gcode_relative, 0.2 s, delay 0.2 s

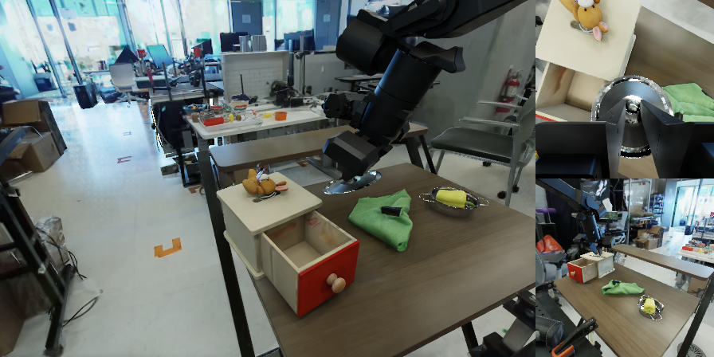R 517 187 169, 33 17 -93, 48 -88 1, 13. Camera 199 450 365, 84 -30 -46, -36 -93 -4

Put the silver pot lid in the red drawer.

G91 G1 X-17.8 Y28.4 Z1.9 A-1.7 B0.8 C3.6 S0.0
